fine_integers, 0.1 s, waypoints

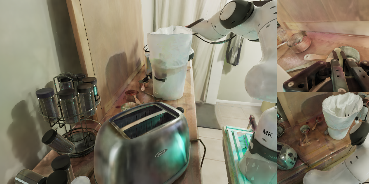R 537 -408 42, 62 70 -34, 59 -71 -39, 8. Camera 272 532 426, 28 -86 -43, -95 -30 -2
53674,-40789,4212,-20851,-4465,-12030,831

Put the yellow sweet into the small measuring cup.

54338,-41161,4319,-20868,-4443,-12191,0
